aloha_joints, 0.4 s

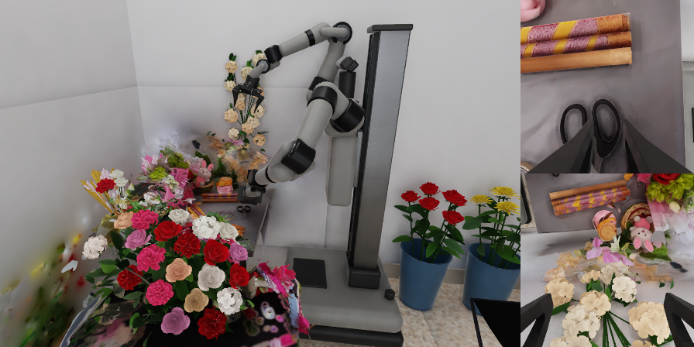R joints -24 162 38 -141 90 14 -49, 395 -148 428, 29 0 -96, 96 0 29, 89. L joints -38 50 -74 -109 18 14 -19, 355 -1 45, 17 -69 -71, -99 -12 -12, 23. Camera 131 1233 631, 13 -93 -34, -99 -14 0
[-0.659, 0.869, -1.300, -1.908, 0.323, 0.242, -0.326, 0.26, -0.415, 2.827, 0.669, -2.469, 1.565, 0.250, -0.859, 0.99]

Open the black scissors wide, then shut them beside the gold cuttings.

[-0.633, 0.888, -1.288, -1.932, 0.413, 0.284, -0.285, 0.25, -0.415, 2.827, 0.669, -2.469, 1.565, 0.250, -0.859, 0.99]
